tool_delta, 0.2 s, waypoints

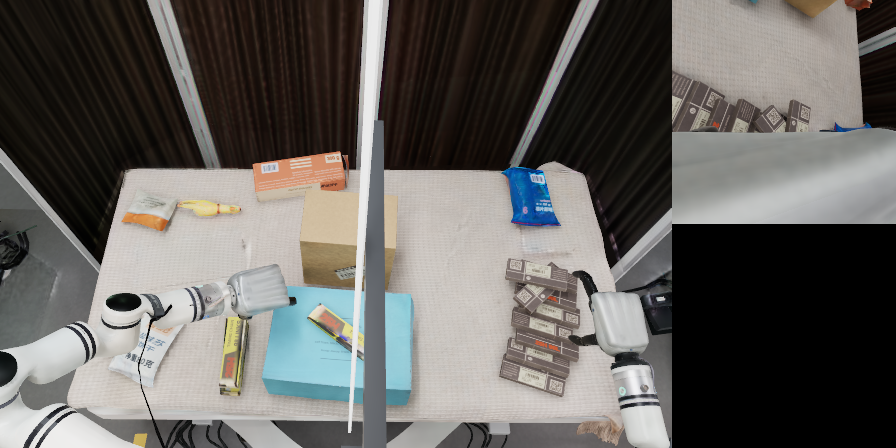R 431 999 385, -49 71 50, 2 -56 83, 106, tips -24 62 142, -31 155 142, -31 76 88, -43 78 70, -59 76 60. L -145 1047 402, -1 100 -3, 94 2 33, 59, tips 0 83 130, 17 130 150, 19 75 87, 34 77 76, 49 78 63. Camera 1200, -1 87 49, 100 1 0

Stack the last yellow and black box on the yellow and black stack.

L501537498499502489507t500500500i500500500
